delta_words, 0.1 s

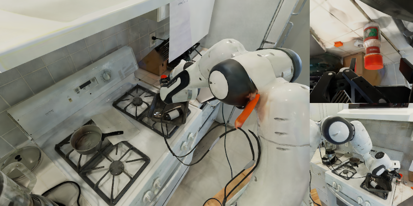R 79 652 844, -21 71 67, -95 0 -30, 69. Camera 786, -1 71 71, 100 1 0

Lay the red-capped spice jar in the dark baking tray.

R left 3 down 7 away 7 close 1
